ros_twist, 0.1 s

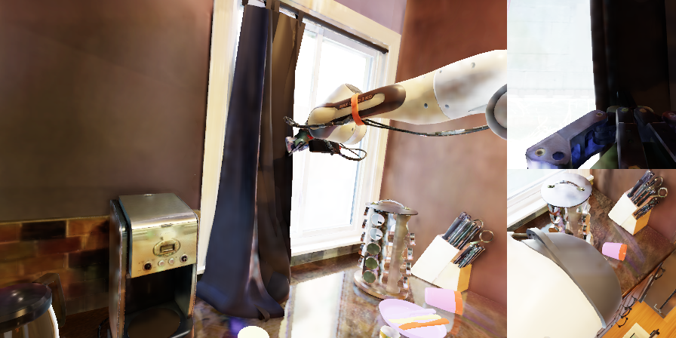R 796 -23 518, 80 -1 -60, 2 100 0, 0. Camera 50 619 538, 84 -54 -10, -54 -84 8

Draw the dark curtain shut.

twist: {linear: {x: -0.008, y: -0.001, z: 0.006}, angular: {x: -0.01, y: 0.01, z: 0.02}}
gripper: {position: 0.000}
